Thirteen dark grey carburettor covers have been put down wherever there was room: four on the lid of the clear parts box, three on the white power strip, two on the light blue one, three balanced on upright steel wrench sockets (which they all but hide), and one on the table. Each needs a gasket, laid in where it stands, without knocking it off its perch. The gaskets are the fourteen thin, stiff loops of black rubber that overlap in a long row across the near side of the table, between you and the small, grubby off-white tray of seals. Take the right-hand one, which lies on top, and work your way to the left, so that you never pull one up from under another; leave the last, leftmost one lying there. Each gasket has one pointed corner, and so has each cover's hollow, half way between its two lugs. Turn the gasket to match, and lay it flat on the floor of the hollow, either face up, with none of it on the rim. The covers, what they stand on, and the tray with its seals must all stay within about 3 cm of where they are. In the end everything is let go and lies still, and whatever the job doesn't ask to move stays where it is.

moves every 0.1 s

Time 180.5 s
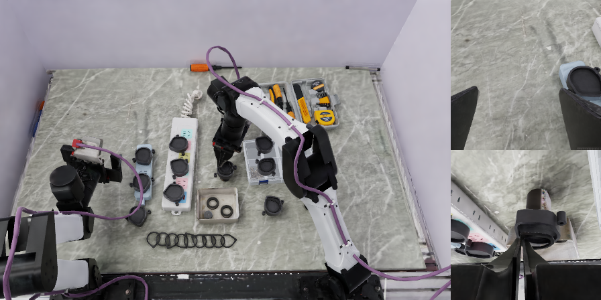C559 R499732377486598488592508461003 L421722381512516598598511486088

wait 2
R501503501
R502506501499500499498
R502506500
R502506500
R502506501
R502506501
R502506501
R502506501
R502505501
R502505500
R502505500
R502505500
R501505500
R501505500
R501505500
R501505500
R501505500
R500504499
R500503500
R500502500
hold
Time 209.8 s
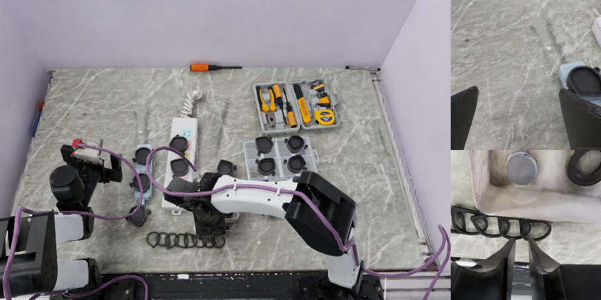C559 R492743327500599511599498517015 L421722381512516598598511486088

R500512500
R499513500
R499510500
R499507500
R499504500
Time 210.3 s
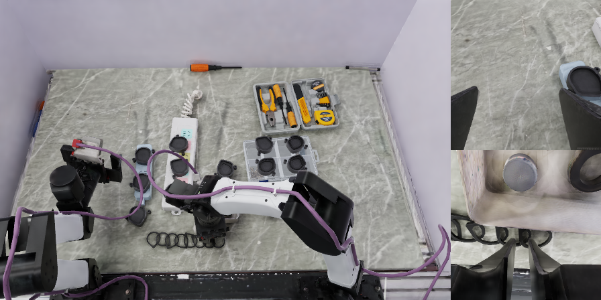C559 R493746327501599511599498517015 L421722381512516598598511486088

R499504500
R500504500
R500503499
R500503499
R500502500
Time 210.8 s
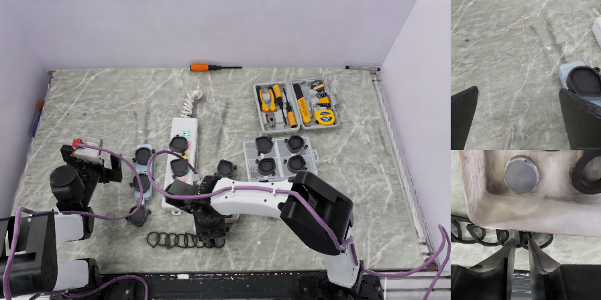C559 R492746327500599511599498517015 L421722381512516598598511486088

hold
hold
hold
hold
R500500500500500501485
R500500500500500501485
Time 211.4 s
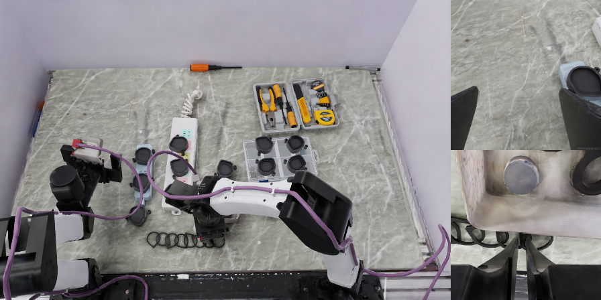C559 R492747327501599511599498517006 L421722381512516598598511486088

R500500500500500501492
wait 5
R499488500
R498477500501499502498
R499464502
R500451504
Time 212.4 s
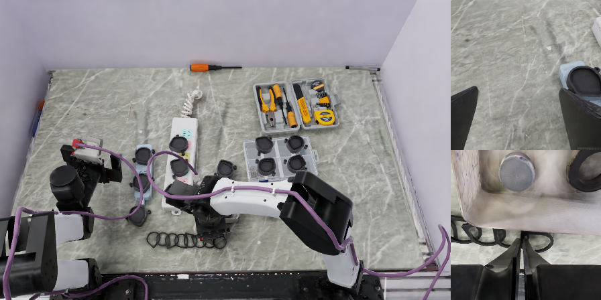C559 R493745326502599510598496517003 L421722381512516598598511486088

R503438517501500504498
R509431528501500505498
R518443537500500503498
R525457542
R525471537
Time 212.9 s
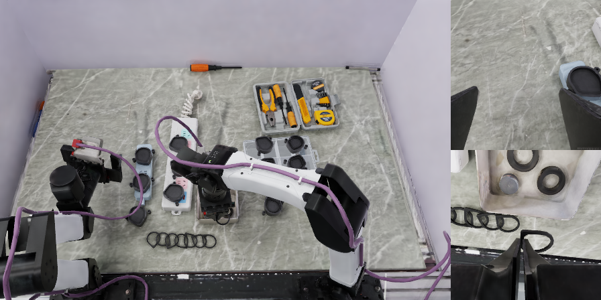C559 R496729339499599513599499516003 L421722381512516598598511486088

R524479534498498501498
R521482535498498502498
R518485535498498503498
R518486538498498504498
R517490539498497503498
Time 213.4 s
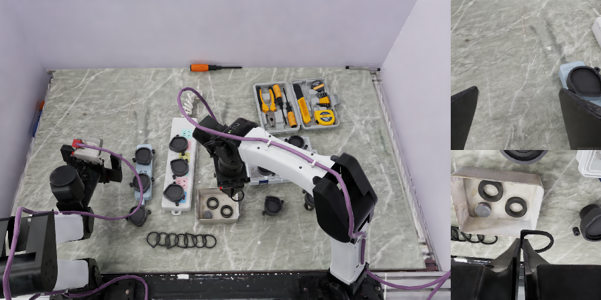C559 R505726353498599513599500515003 L421722381512516598598511486088

R517494537497497502498
R517495538497497502498
R517494539497497503498
R516492536497497503498
R517492537498498503498
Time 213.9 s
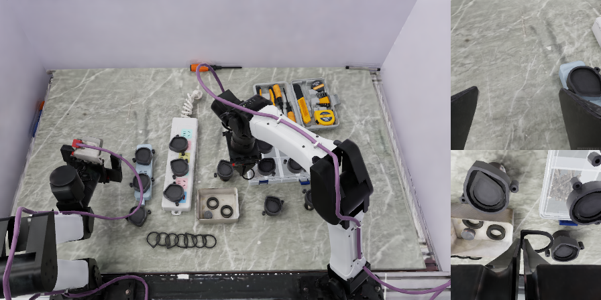C559 R513726369498599513599500515003 L421722381512516598598511486088

R517493537497498503498
R513494528497498503498
R514494528497498503498
R515494527497498503498
R514493530498498504498
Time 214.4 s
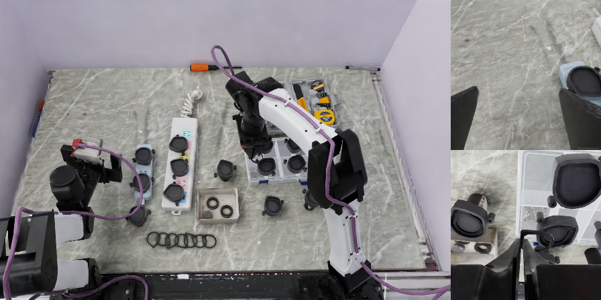C559 R519726382497599512599501516003 L421722381512516598598511486088

R514493531498498504498
R515494527497499504498
R513493523497499504498
R508494514497499503498
R506493511497499503498
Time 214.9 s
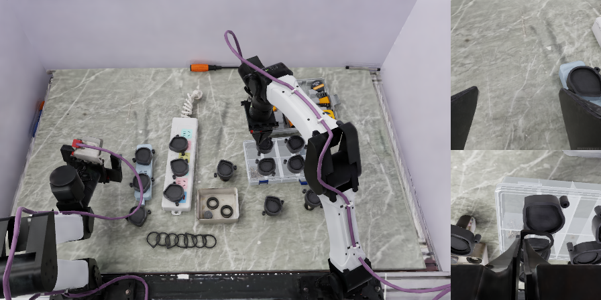C559 R525726392496599512599502516003 L421722381512516598598511486088

R505493509497499503498
R506493511498499504498
R504494506498499504498
R505497503498500503498
R502500501498500503498
